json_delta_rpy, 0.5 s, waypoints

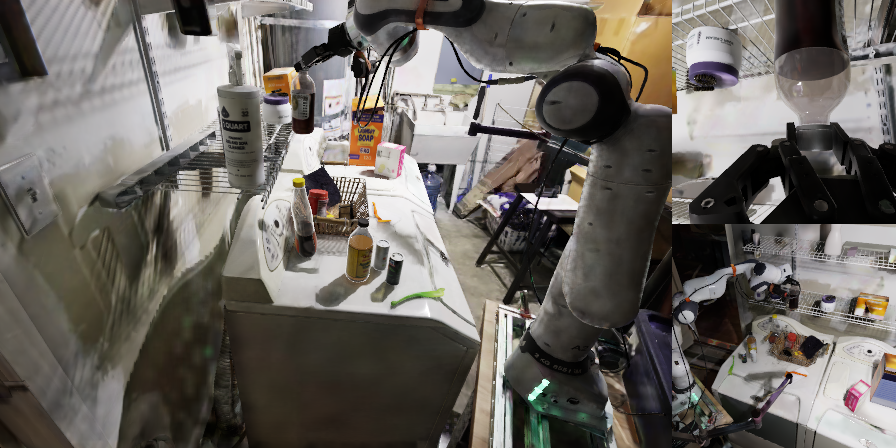R 770 -194 518, 85 6 -52, -6 100 1, 32. Camera 265 658 630, 34 -78 -53, -90 -43 6

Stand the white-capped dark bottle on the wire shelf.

{"arm": {"position": {"x": 91.3, "y": 0.3, "z": -7.7}, "rotation": {"roll": -0.3, "pitch": -1.1, "yaw": -1.5}, "grip": 0.00}}
